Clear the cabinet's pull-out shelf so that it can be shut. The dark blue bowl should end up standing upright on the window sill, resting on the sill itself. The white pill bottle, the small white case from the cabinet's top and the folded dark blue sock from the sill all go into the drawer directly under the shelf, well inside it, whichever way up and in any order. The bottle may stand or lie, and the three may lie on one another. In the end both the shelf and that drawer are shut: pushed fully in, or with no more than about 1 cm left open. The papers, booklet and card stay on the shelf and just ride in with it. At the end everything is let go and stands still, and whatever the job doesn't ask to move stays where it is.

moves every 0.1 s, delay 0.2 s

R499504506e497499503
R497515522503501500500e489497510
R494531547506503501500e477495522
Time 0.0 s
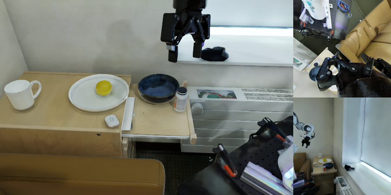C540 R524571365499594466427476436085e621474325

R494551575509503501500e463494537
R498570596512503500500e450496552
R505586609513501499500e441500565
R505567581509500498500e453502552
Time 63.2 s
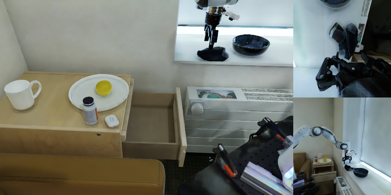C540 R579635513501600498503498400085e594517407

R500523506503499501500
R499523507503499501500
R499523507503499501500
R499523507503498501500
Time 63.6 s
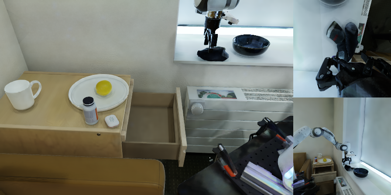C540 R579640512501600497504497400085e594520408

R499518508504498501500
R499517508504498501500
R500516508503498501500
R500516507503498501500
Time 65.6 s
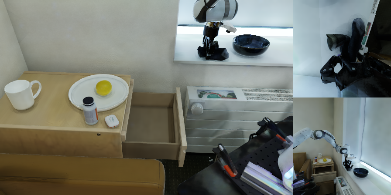C540 R579650514501600500506500400044e594525411

R500500500500500500507
R500500500500500500508
R500500500500500500508
hold
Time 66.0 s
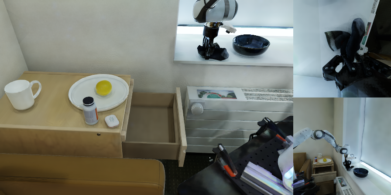C540 R579650514501600500506500400039e594526411

hold
hold
R500499500500500500491
R500498500500500500491
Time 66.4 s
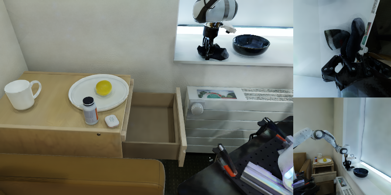C540 R579650514501600500506500400044e594526411

R500498500500500500486
R500498499500500500490
R500498499500500500483
R500498499500500500483
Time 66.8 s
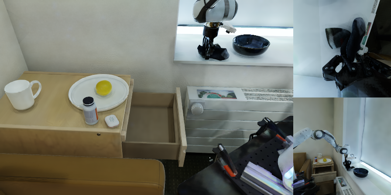C540 R579650514501600501506501400037e594526411

R500497499500500500473
R500497499500500500473
R500497499500500500463
R500497499500500500463
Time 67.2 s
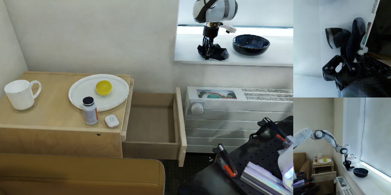C540 R579650514501600501506501400037e594526411

R500497499500500500463
R500497499
R500497499
R500497499
R500497499
R500497499
R500497499
R500497499
R500498499
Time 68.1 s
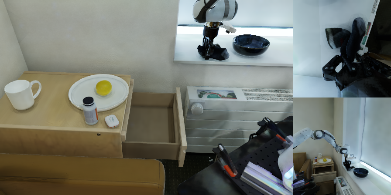C540 R579650514501600501506501400037e594526411

R501499498
R501499498
R501500498
R501500498
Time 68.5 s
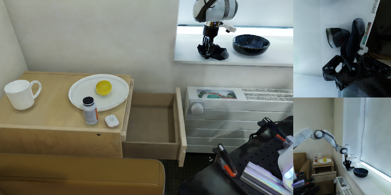C540 R579649514501600501506501400037e594525411

hold
hold
hold
hold
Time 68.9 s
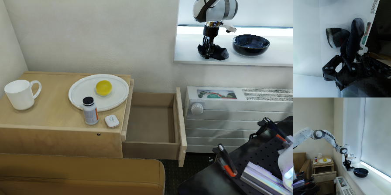C540 R579649514501600501506501400037e594525411

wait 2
R500489500
R500478500
R498462496
R497449490
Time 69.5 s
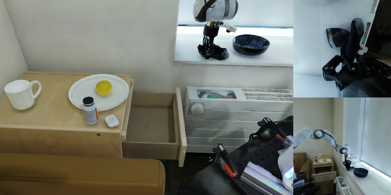C540 R579648514500600501506501400037e594523410

R495450483
R493455477
R495472480
R498487484
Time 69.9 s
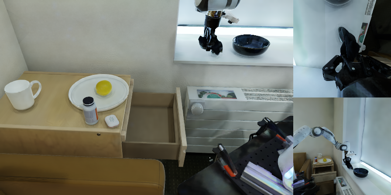C540 R578634513499600502506502400037e594516406

R501497490
R502502494
R502502497
R502501500
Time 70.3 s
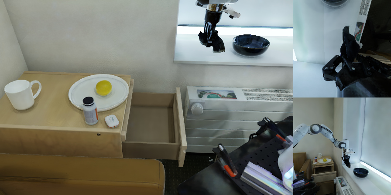C540 R577630509499600501507501400037e594511403

hold
R502499501
R502499501
R501499501
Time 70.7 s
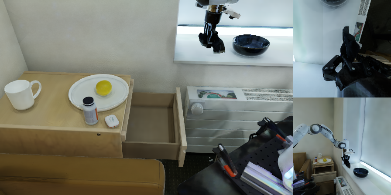C540 R577630509500600500507501400037e594511403

hold
hold
hold
hold
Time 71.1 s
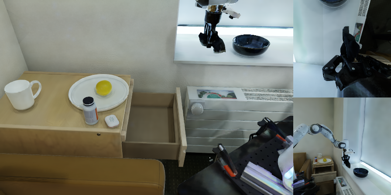C540 R577630509501600501506501400037e594511403

R493500488
R486501474
R486501472
R483500465
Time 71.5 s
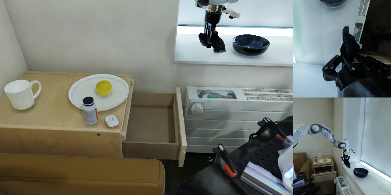C540 R576631507501600500506500400037e593509402

R482500461
R481500456
R485500463
R484500462
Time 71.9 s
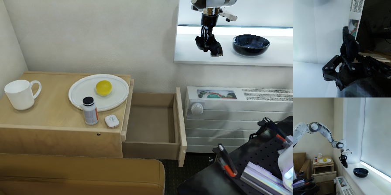C540 R570631497501600498506498400037e591505398

R482500462
R479501459
R483500466
R479501467
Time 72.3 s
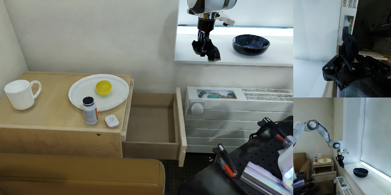C540 R564632486502600498506498400037e589500393

R475502469
R471504467
R475503473
R471505475
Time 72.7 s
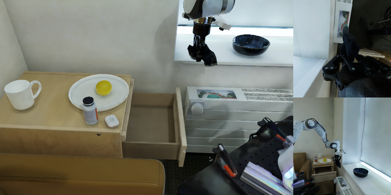C540 R557633476502600498506498400037e587496388

R468506477502501502490
R463507477502501502490
R468506482502500502490
R465508485503500502490
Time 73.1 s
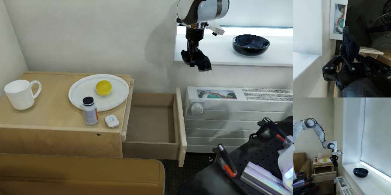C540 R548635468502600498505498400037e584495386

R463510487503500502490
R458513487503500502490
R465513491
R462516492
